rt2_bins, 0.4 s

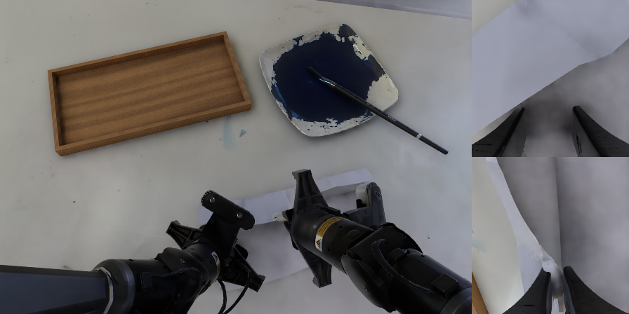R 238 -95 75, 38 33 -87, -82 -33 -48, 8. L 191 4 13, 39 -16 -91, -39 -92 0, 34. Camera 81 -29 644, 40 6 -92, 16 -99 0

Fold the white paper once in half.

0 115 122 106 120 144 125 255 107 138 144 130 130 130 170
